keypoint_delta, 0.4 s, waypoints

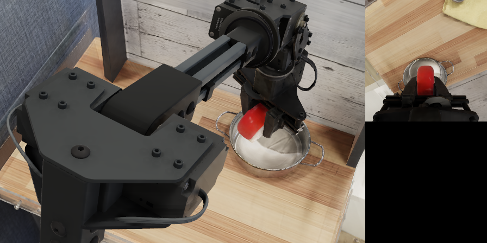R 91 518 367, 1 100 0, -63 1 78, 25. Camera 601, 0 82 57, 100 0 0

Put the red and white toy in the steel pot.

R514538507492500499500500491
